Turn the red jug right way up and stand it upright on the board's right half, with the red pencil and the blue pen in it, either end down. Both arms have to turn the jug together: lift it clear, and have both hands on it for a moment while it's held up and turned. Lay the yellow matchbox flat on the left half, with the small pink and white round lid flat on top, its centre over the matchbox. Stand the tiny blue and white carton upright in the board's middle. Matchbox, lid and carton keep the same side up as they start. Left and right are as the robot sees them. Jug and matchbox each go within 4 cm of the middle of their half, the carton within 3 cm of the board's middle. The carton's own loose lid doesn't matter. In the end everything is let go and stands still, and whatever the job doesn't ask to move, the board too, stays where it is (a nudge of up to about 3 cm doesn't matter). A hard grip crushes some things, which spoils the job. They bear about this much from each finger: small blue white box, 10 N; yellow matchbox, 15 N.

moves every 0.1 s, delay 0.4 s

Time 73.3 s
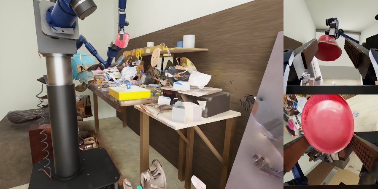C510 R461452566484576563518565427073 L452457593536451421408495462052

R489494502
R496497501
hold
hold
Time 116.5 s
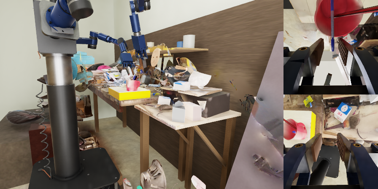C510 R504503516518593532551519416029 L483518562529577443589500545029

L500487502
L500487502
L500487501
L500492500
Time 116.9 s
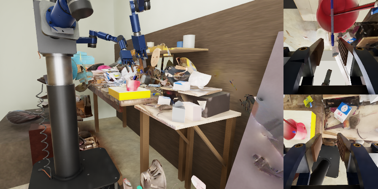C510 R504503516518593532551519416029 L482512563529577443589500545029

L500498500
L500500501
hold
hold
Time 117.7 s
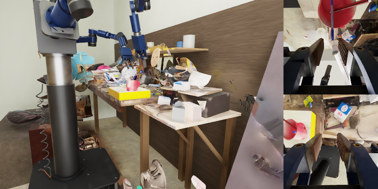C510 R504503516518593532551519416029 L482507564529576443589500545029

hold
hold
hold
hold
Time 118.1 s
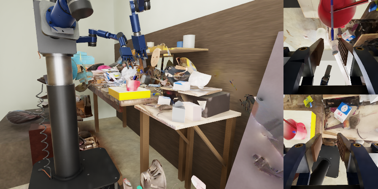C510 R504503516518593532551519416029 L482507564529576443589500545029

hold
hold
hold
hold
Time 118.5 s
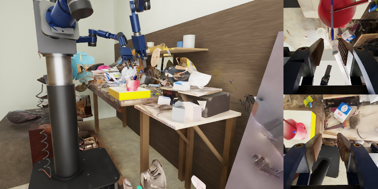C510 R504503516518593532551519416029 L482507564529576443589500545029

done
